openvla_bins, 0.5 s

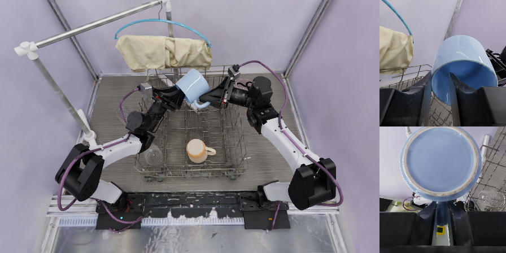R 49 -103 736, -95 -28 16, 10 22 97, 15. L -30 -142 764, 56 -82 -11, 57 48 -67, 29. Camera 953, -2 -50 -87

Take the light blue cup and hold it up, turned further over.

127 129 133 132 133 126 0 111 147 140 124 116 130 81
